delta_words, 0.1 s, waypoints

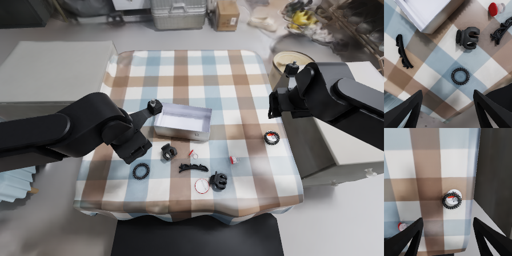R 269 418 283, 1 99 12, 100 -1 1, 69. L -149 413 187, 2 99 15, 66 10 -75, 69. Base. Camera 545, 0 87 49, 100 0 0

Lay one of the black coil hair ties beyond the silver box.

R left 1 down 22 near 17 tipnear 3 cw 4 tipleft 1 open 2 L left 9 down 26 near 29 tipnear 5 tipleft 1 open 2 B500500500
